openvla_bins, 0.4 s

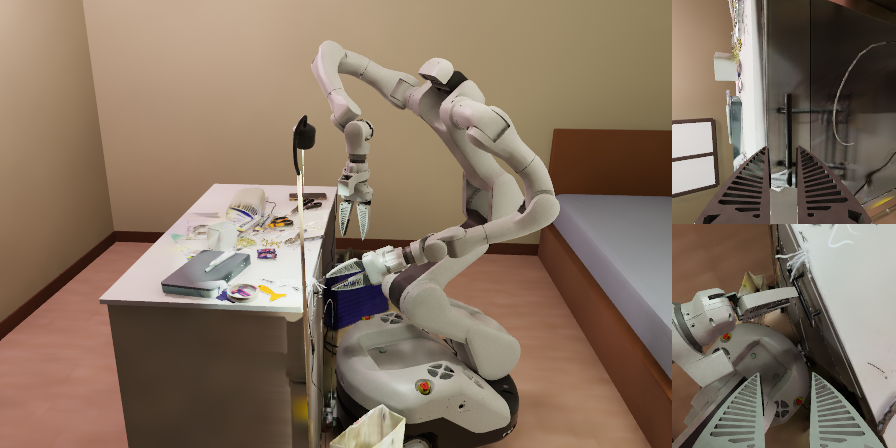R 59 30 1948, -3 96 28, -89 -16 43, 62. L -8 180 1873, -93 33 19, 37 88 28, 35. Camera 896, 0 -94 -34

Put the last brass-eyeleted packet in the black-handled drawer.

128 128 128 128 128 128 136 142 93 115 128 128 130 84
